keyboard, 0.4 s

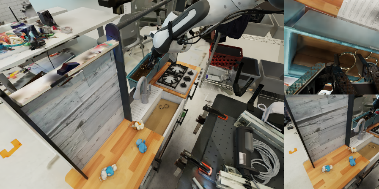R 42 517 757, -35 92 20, -20 13 -97, 34. Camera 800, 0 71 70, 100 0 0

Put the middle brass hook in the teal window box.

> d6 r19 s4 e1 z20
